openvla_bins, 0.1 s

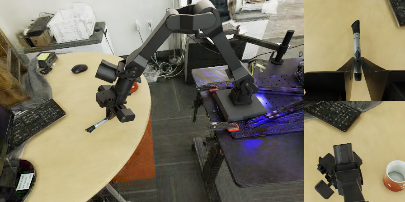R -167 61 697, -45 76 46, -59 -64 49, 11. Camera 574, -10 -70 -70

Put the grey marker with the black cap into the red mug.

127 126 129 133 124 125 0
